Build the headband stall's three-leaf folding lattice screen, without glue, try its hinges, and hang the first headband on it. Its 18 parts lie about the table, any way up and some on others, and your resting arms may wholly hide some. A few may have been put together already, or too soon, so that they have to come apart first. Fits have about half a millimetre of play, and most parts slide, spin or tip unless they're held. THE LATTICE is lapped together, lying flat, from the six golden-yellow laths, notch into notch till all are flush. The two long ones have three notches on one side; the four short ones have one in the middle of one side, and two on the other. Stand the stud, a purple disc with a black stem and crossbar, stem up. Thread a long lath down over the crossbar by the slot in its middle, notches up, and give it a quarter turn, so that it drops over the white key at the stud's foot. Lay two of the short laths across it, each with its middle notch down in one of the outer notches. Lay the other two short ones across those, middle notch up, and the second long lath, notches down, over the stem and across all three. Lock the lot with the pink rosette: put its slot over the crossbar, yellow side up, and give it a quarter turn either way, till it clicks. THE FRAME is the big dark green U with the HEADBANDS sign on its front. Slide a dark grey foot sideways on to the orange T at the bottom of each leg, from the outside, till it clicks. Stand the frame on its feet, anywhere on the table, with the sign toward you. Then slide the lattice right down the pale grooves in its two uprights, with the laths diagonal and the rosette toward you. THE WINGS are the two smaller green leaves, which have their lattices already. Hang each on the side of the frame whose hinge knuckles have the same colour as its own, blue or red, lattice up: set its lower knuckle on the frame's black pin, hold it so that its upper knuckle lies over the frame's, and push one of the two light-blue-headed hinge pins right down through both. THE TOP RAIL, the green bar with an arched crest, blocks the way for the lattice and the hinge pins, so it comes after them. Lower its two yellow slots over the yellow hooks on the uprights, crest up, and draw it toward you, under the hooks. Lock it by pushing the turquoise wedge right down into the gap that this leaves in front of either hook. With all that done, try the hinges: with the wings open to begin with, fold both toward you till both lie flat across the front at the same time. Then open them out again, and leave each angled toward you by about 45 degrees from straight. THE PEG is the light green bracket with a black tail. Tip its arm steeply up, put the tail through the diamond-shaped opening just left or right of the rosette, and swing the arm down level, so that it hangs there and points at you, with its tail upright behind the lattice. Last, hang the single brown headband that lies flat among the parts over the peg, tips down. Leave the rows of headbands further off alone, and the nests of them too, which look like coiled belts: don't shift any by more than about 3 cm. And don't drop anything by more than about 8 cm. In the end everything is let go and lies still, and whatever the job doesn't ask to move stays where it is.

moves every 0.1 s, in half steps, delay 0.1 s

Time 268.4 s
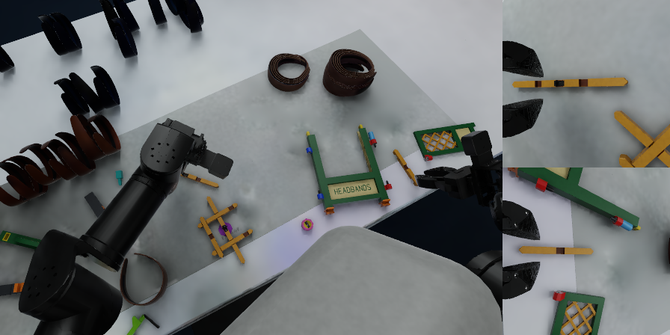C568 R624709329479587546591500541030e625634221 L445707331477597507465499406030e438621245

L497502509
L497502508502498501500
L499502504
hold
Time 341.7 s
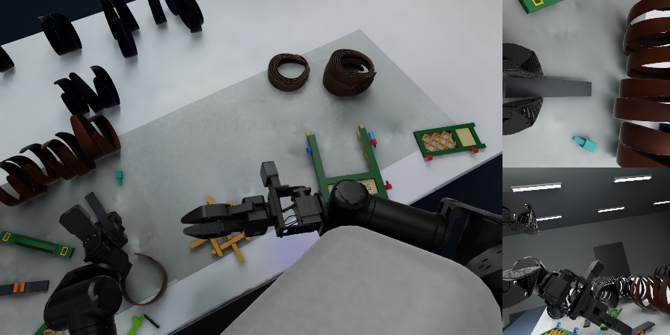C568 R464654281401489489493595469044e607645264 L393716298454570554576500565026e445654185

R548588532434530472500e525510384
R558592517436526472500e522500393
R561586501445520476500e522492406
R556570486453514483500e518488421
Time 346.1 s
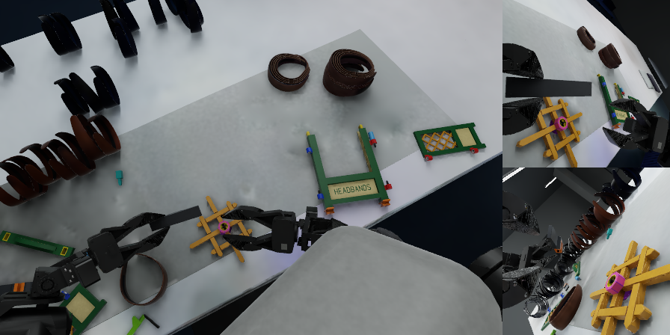C568 R482681285403521512502555417044e614645231 L448686289577538551533545417026e419637181

L522500504508524507490
L516502504507520505490
L508500503504512501490
L505500504502508501490
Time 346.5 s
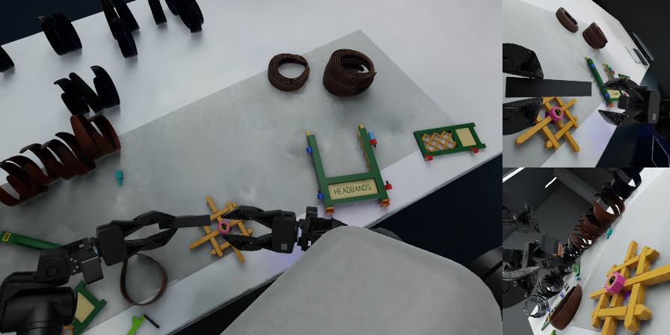C568 R482681285403521512502555417044e614645231 L453686289583539539516551415026e420639190

L508500501503510503490
L510500502503512503490
L508500501503510503490
L508500503503510503490
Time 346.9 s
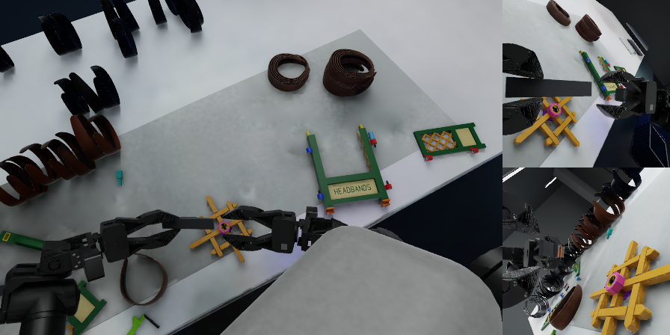C568 R482681285403521512502555417044e614645231 L455687288585540533509552415026e421639195

L508500501503510503490
L505500504502506501490
hold
hold
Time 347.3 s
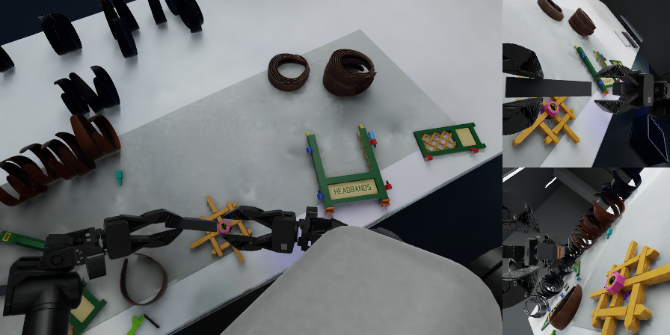C568 R482681285403521512502555417044e614645231 L456687288587541529503554416026e422639198

hold
hold
R491502501
R484504503
R480502503
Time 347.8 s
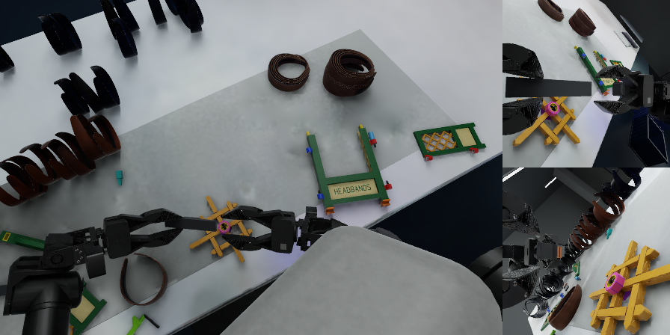C568 R481681285403521512502555417044e613646231 L456687288587541529503554416026e422639199

R482502502
R482502502
R485504501
R487502502
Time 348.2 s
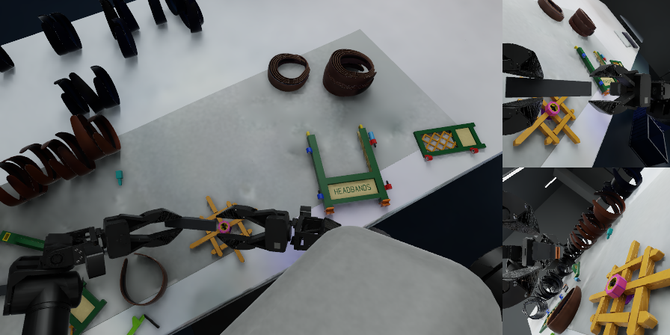C568 R478682286403521512502555417044e611647232 L456687288587541529503554416026e422639199

R487502502
R487502502
R489502500
R492502499
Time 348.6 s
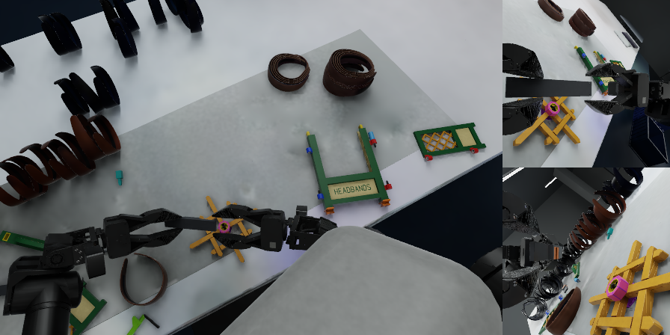C568 R475682286403521512502555417044e609648232 L456687288587541529503554416026e422639199

R492502499
R491502501
R491502501
R491502501
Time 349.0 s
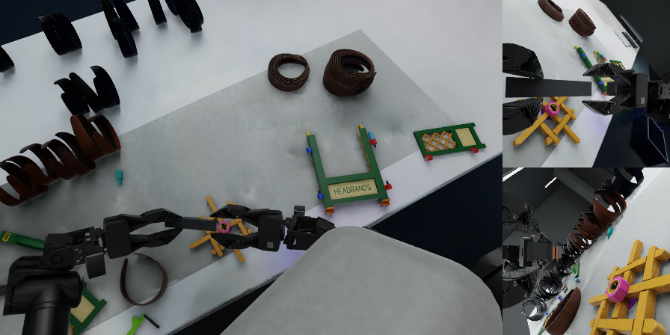C568 R474682286403521512502555417044e608649233 L456687288587541529503554416026e422639199

R489502500
R489502500
R489502500
R491502501
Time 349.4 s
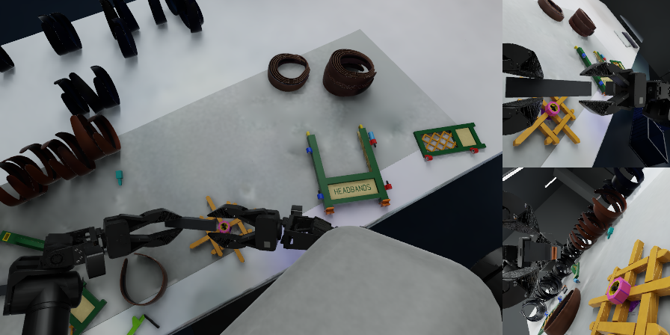C568 R472683287403521512502555417044e606650233 L456687288587541529503554416026e422639199

R491502501
R494502500
R496500499498500499460
R498500499498500499460
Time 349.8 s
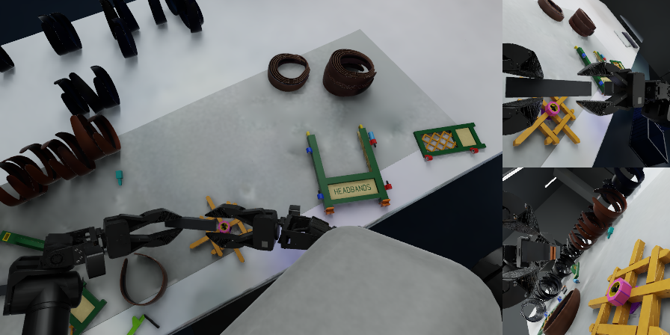C568 R471683287403521512502555417039e605650233 L456687288587541529503554416026e422639199

R498498499500500500466
R498496499500500500475
R498496499500500500475
R498496499500500500475
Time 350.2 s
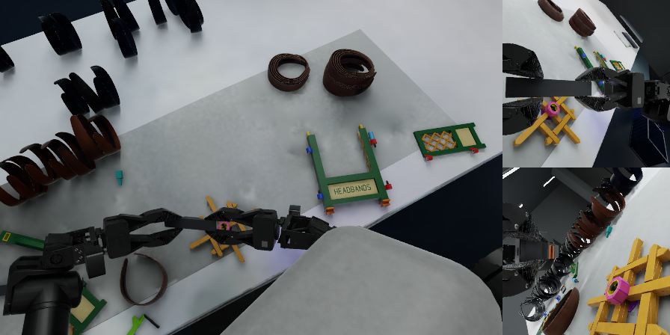C568 R471684287403522512502555416026e605650233 L456687289587541529503554416026e422639199

hold
hold
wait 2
L500500500500500500516
L500500500500500500516
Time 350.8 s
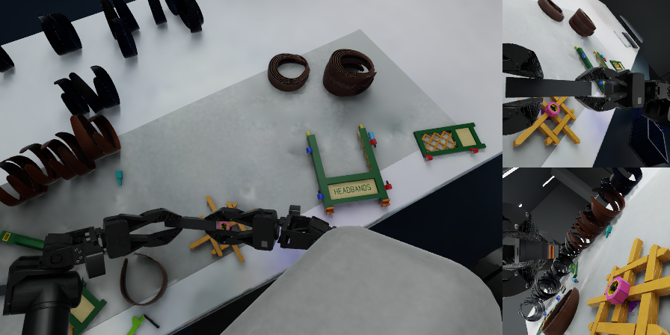C568 R471683287403522512502555416026e605650233 L456687289587541529503554416026e422639199

L500500500500500500514
L500500500500500500506
hold
hold
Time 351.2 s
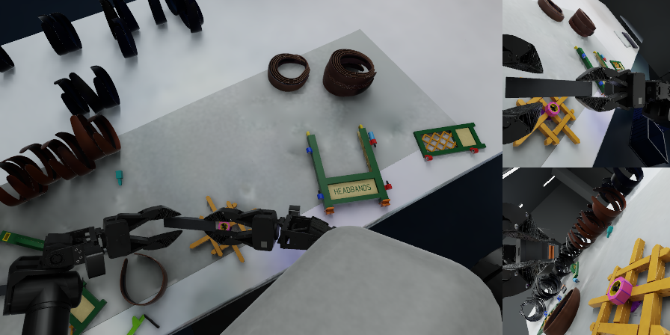C568 R471683287403522512502555416026e605650233 L456687289587541529503554416040e421639199

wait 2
L485492495
L472486490
L465488490
L478494496
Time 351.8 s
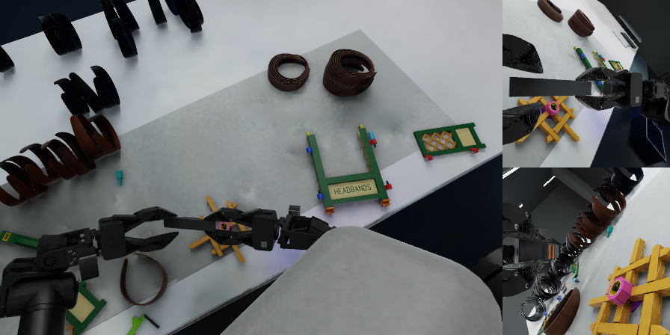C568 R471683286403522512502555416026e605650233 L453685287587540529503554416040e421639198

L482494498
L481492495
L480492497
L484492498
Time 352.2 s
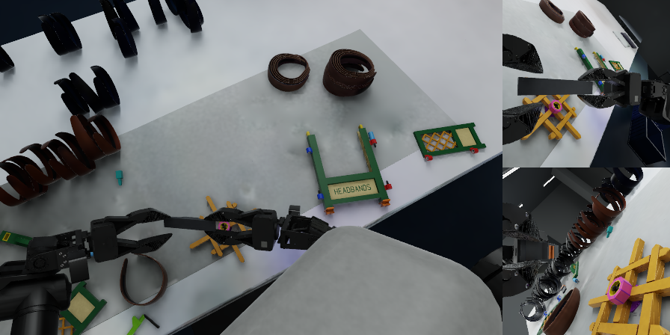C568 R471683287403522512502555416026e605650233 L450684286587540529503554416040e419638198

L485494499
L484494496
L486494497
L486494497
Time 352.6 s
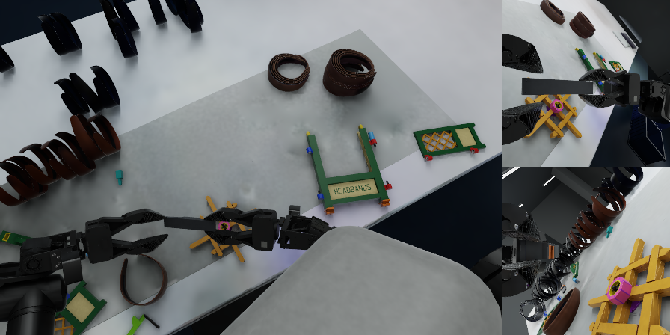C568 R471683287403522512502555416026e605650233 L448683285587540529503554416040e419637198

L489496500
L491498501
L496498501
L496498501
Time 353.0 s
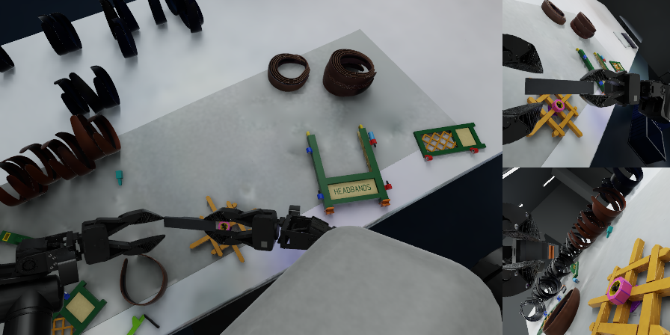C568 R471683287403522512502555416026e605650234 L447682285587541529503554416040e418637198

L496498501
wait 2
R500500500536492496490
R500500500569484491490
R500504500581482489490
R499502497581480489490
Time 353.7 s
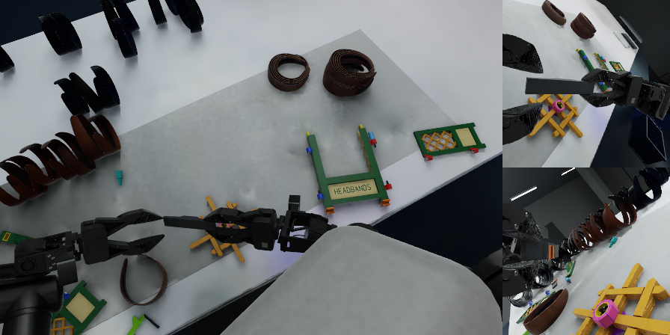C568 R471683287403522513510579439026e607650238 L446682285587541529503554416040e418636198

R499502496581480489490
R501498498580480491490
R498494495580480491490
R499494497580480491490
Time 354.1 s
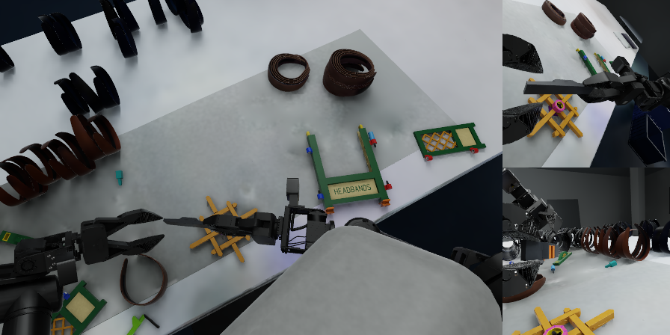C568 R471684287403522513522597496026e610648245 L446682285587541529503554416040e418636198

R499494497580482491490
R499496497580482491490
R496494492580480491490
R498494495582480492490
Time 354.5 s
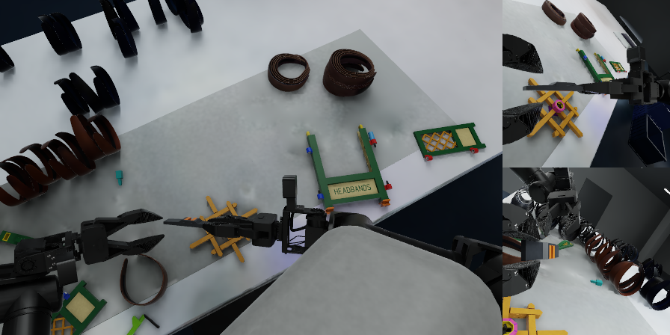C568 R471684287403522513526580555026e612646250 L446682285587541529503554416040e418636198

R498494495580480491490
R498496493580480491490
R500494494580480491490
R500498494580480491490
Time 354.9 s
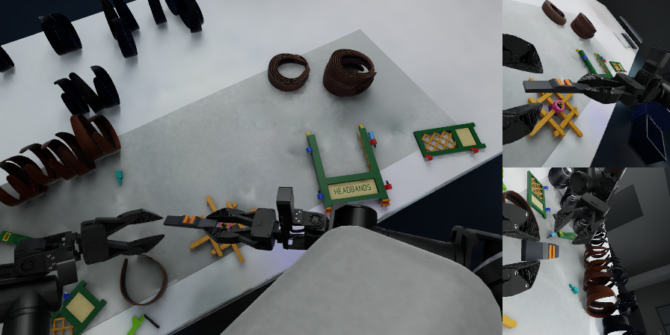C568 R471683287403522513519531593026e614644256 L446682285587541529503554416040e418636198

R501500496581480489490
R501500498581480489490
R499498497580482491490
R499498496580482491490
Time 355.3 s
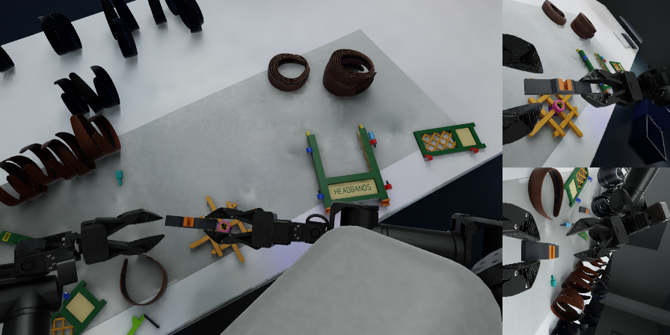C568 R471683287403522513506471596026e615642261 L446682285587541529503554416040e418636198

R500500494546488496490
R499498496511496500490
hold
hold
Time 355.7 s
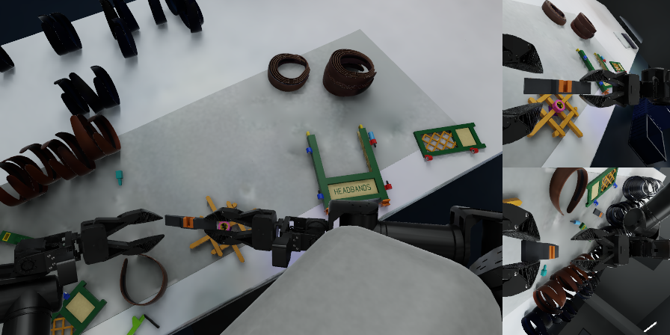C568 R471683287403521512499446584026e615641265 L446682285587541529503554416040e418636198

R501498496
R501498496
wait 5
L514510509501500504500
L526520516502500507500
L527514514
L524512509
L523510508
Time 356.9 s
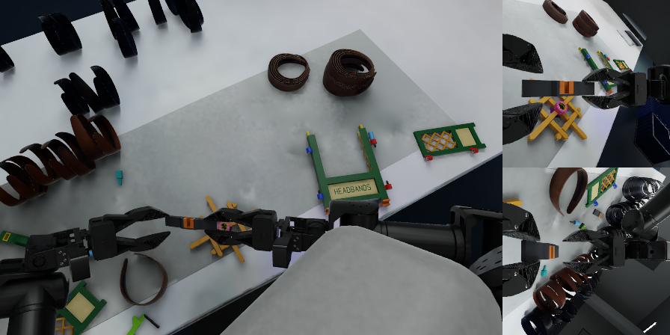C568 R471683287403521512499446584026e615640265 L449685288585543530501555416040e419637198

L521510506
L516508502
L515508501
L515506501
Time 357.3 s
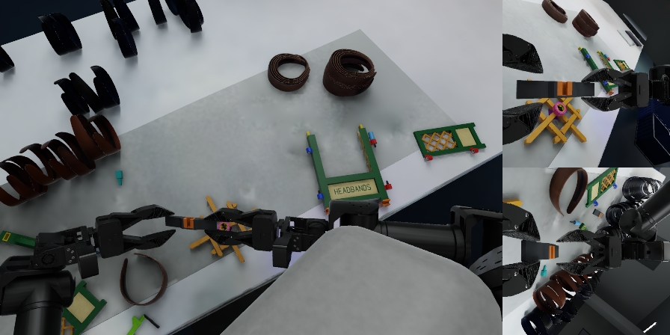C568 R471683287403521512499446584026e615640265 L452686289585543530501555416040e420638199

L516508502
L516508502
L516506502
L515506501
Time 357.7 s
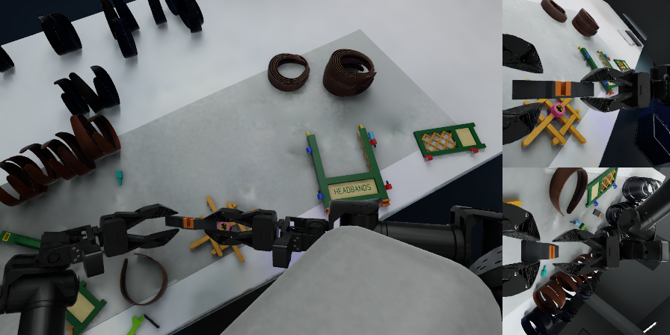C568 R471683287403521512499446584026e615640265 L454687290585543530502555416040e421639199

L513506500
L509504499498502499460
L505502498498502499460
L504502499500500500470
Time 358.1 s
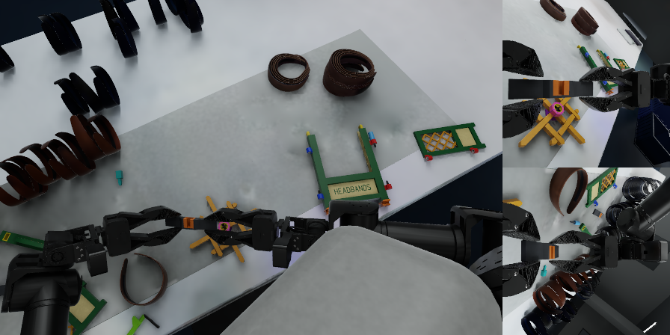C568 R471683287403521512499446584026e615640265 L455688290585543529501554416028e421639200

L504502501500500500475
L504500501500500500475
L503500499500500500475
hold
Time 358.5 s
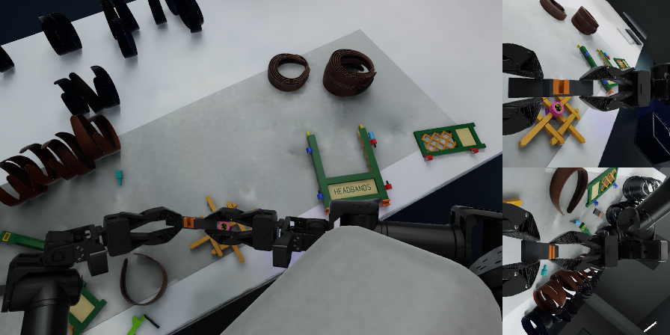C568 R471683287403521513499446584026e615640265 L455688290585544529501554416026e421639199

hold
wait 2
R498500499500498500516
R500500500500498500516
R500498500500500500513
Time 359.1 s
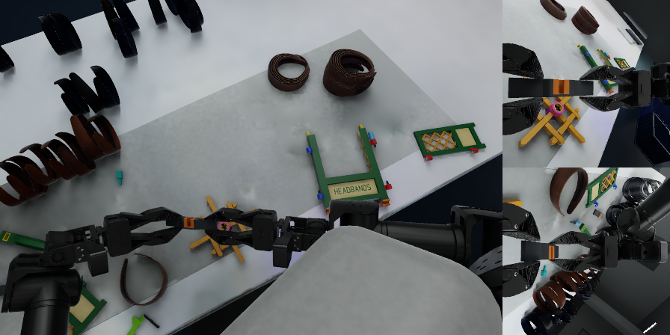C568 R471683286403521512498446584031e615640265 L456688290585544529501554416026e421639199

R501502504501502498506
hold
hold
hold
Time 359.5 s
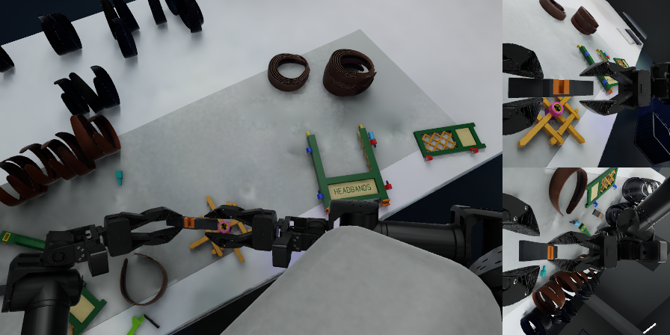C568 R471683286403522512498446584041e615640265 L456688290585544529501554416026e421639199

hold
R509498499
R518498498
R520498499
R517496500
R515494499
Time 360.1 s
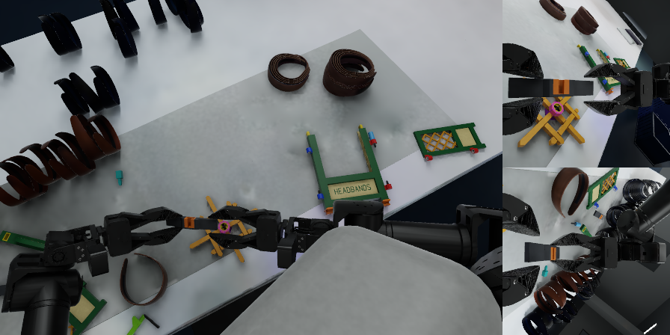C568 R474683286403522512498446584041e617639265 L456688290585544529501554416026e421639199

R515496499
R513496500
R511496500
R511494500
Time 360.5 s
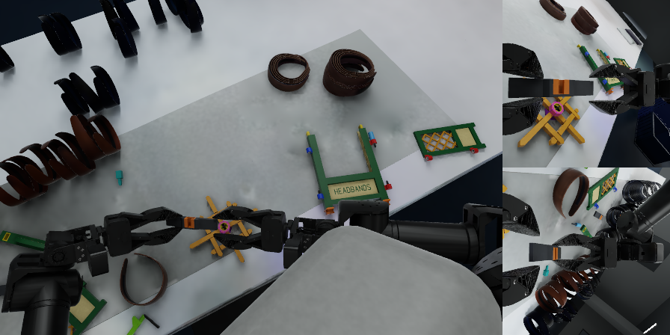C568 R476682286403522512498446584041e619637265 L456688290585544529501554416026e421639199

R510496502
R510496502
R508496501
R508496501
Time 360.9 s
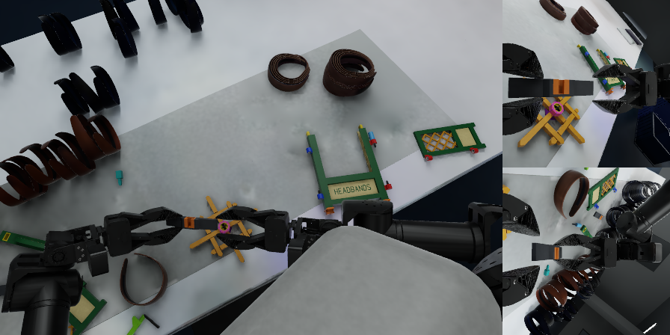C568 R478682286403522512498446584041e621635265 L456688290585544529501554416026e421639199

R508496501
R508498501
R509496499
R509496499
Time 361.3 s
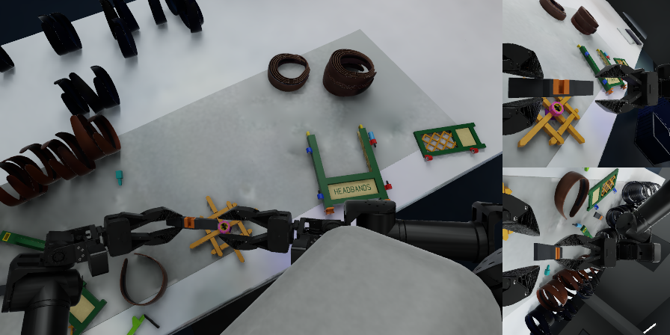C568 R480681285403522512498446584041e622634265 L456688290585544529501554416026e421639199

R508496501
R508496501
R508496501
R506498500
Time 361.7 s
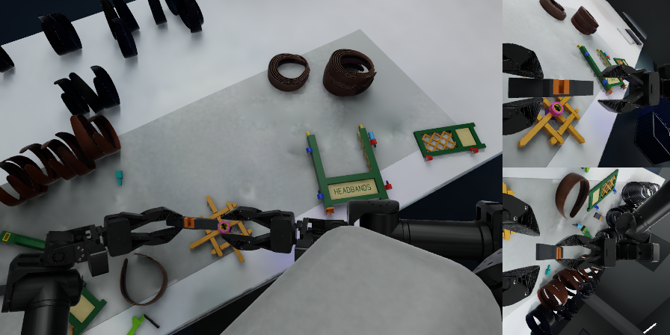C568 R481681285403522512498446584041e623633265 L456688290585544529501554416026e421639199

hold
hold
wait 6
R502500505e502498501
R509504516503500492500e506494500
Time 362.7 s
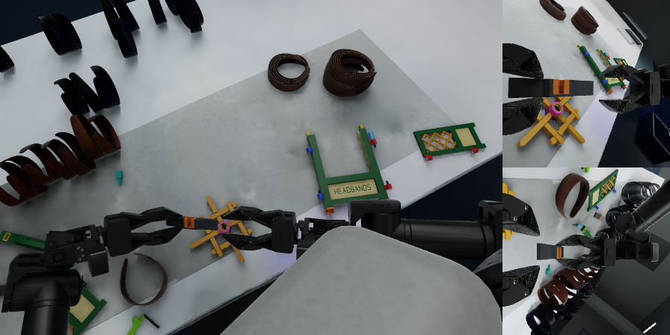C568 R482680285403522512498446584041e624632265 L456688290585544529501554416026e421639199

R523510532505498481500e515486499
R537508545508498473500e522478497
R550504556508500467500e527472497
R564502559507500462500e529466498
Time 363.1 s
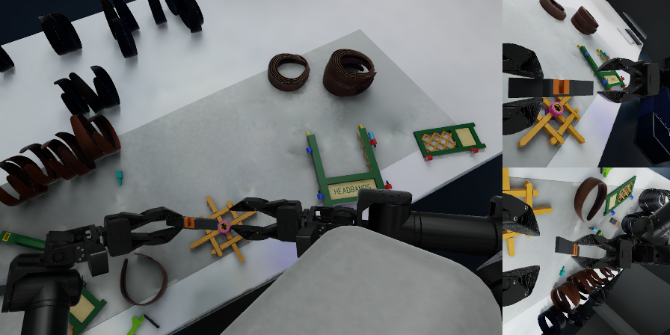C568 R488683292408536512489444582041e627629265 L456688290585544529501554416026e421639199

R577494558506498460500e530460500
R586488555505500457500e531456503
R592478546502502458500e528456504
R591470531502500460500e526456503
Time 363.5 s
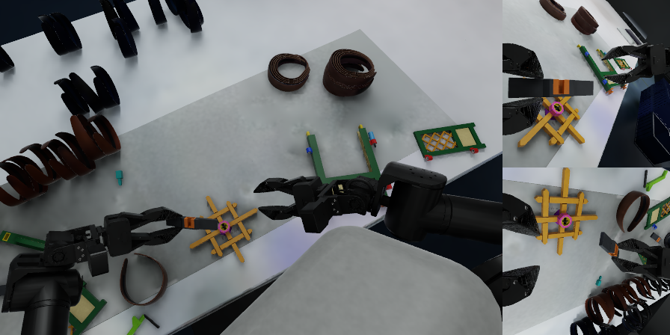C568 R505683303423563513471448581041e633621266 L456688290585544529501554416026e421639199

R587466519499500463500e522458504
R577464511499502468500e519462507
R564466504499502474500e515466505
R546472497498500482500e511474504
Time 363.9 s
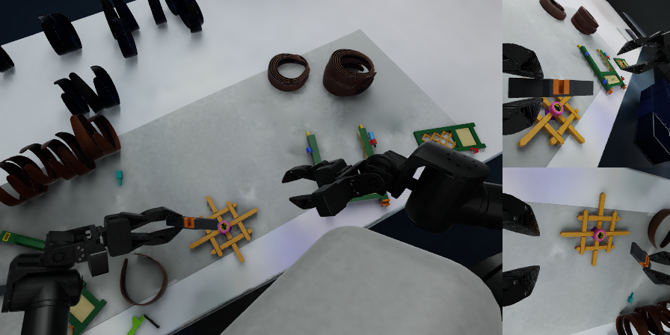C568 R522678307442581512460459582041e637613267 L456688290585544529501554416026e421639199

R528484500500500489500e506484502
R511494500e502494501
hold
hold
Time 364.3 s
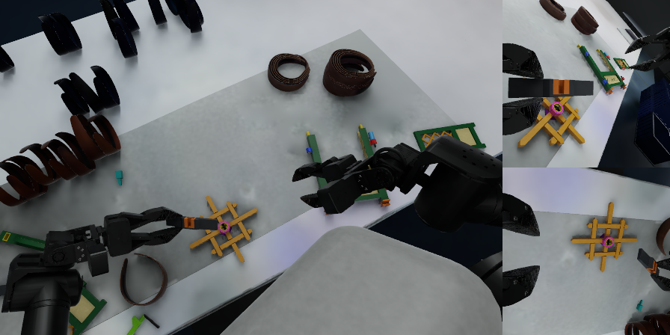C568 R527675306448584512457462582041e638610267 L456688290585544529501554416026e421639199

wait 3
R522518516498506493500e497506501
R574562555493518474500e488516509
R635608590482534455500e479530518
R674622595476546444500e469536527
